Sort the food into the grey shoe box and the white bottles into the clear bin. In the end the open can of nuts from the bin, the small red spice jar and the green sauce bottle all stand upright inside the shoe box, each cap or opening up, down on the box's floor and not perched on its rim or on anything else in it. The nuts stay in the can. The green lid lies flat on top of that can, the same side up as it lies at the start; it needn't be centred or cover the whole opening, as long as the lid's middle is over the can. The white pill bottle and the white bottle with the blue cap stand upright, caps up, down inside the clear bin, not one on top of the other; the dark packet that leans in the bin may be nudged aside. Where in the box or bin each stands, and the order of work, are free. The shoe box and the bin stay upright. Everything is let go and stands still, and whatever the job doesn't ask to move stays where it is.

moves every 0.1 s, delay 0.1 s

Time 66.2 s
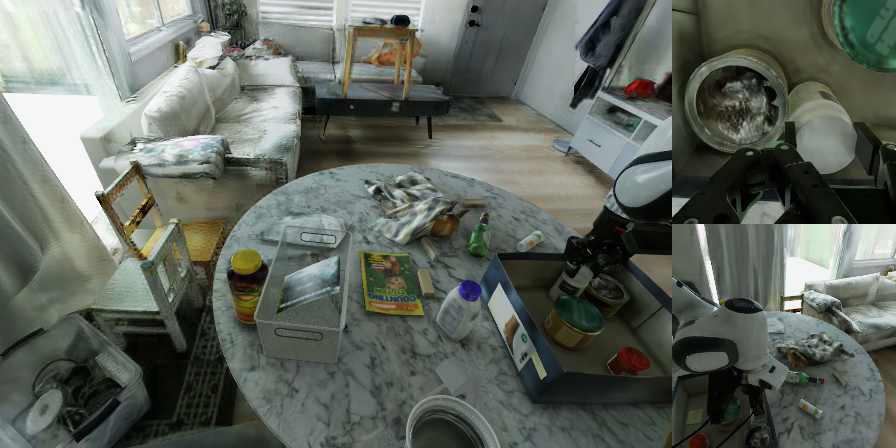C539 R644625371500600500400500499047e646487276

R494415478
R498430478
R499430475
R500431473499502497490
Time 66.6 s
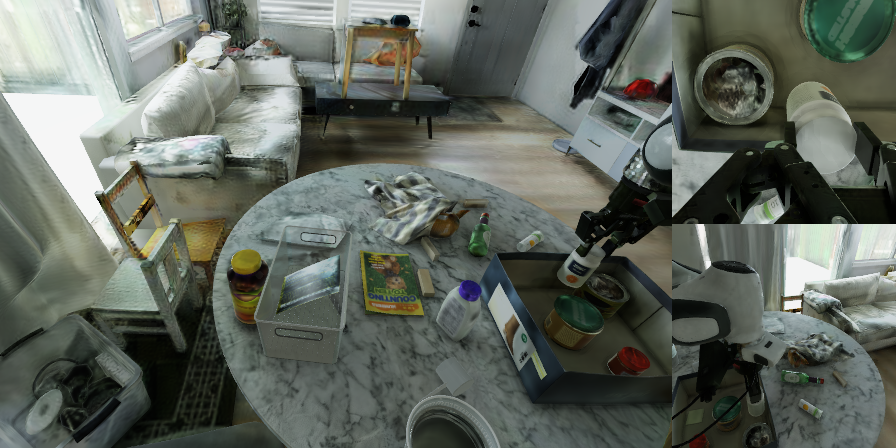C539 R641606370497600501400497498047e648483265

R489441473498501497490
R478449474498500497490
R468463476498498497490
R464473477498497496490
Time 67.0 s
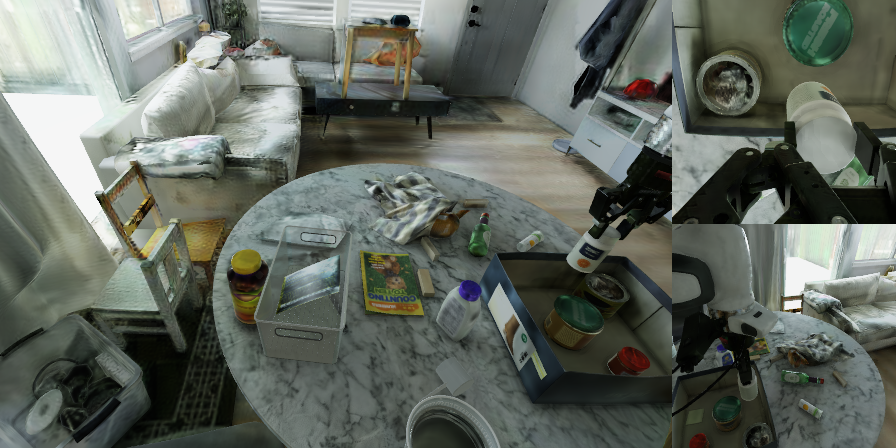C539 R634592365496600501400496496047e649481255

R464479479498497496490
R464481480499496496490
R464482482499496496490
R465482482499495496490
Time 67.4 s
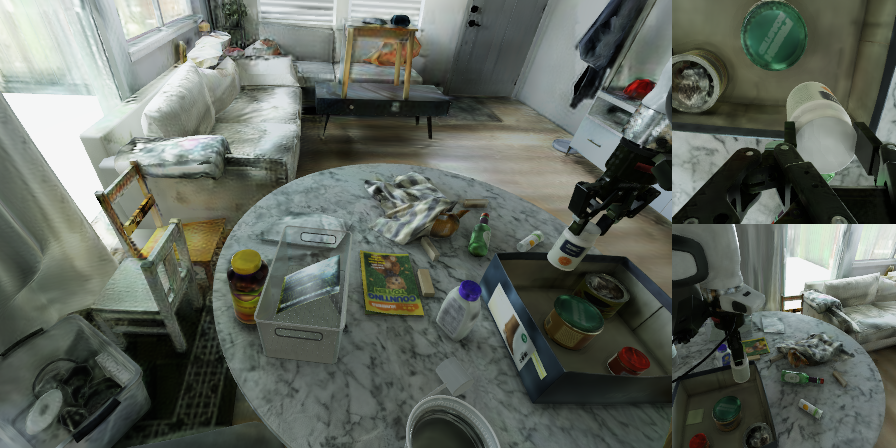C539 R620589362497600501401497489047e648481253

R465482482499495496490
R464483483499495497490
R465484484499496497490
R464486484498496497490
